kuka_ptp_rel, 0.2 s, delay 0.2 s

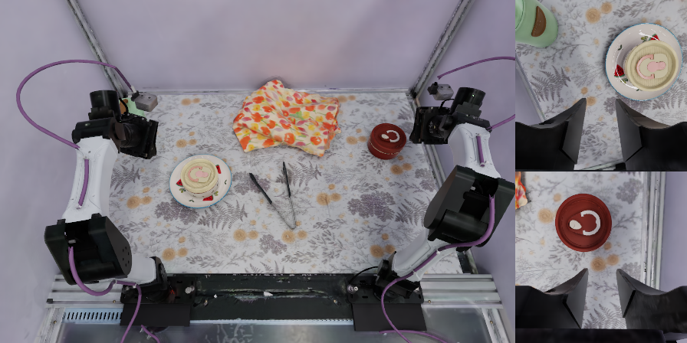R joints -24 97 78 -31 -17 -18, 410 -448 166, 68 1 -73, 0 -100 -1, 39. L joints 10 81 76 -50 16 25, 339 338 216, 60 -16 -79, -32 -95 -4, 39. Camera -176 19 937, 52 2 -86, 0 -100 -2

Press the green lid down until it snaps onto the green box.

R: GRIP(40.0)
L: PTP_REL {A1 1.70, A2 3.94, A3 4.95, A4 0.57, A5 -0.53, A6 -1.82}
L: GRIP(39.7)
